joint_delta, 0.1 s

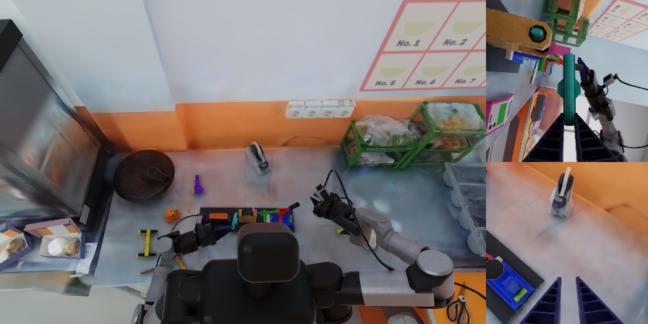R joints -58 -120 75 -136 -32 6 -39, 394 -290 216, 72 38 -58, 57 -80 19, 19. L joints 7 31 -3 -105 123 65 83, 291 74 149, 34 -94 3, 21 10 97, 13. Camera -100 49 1320, 53 -3 -85, -5 -100 1

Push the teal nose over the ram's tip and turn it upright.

L504458513533466471597487
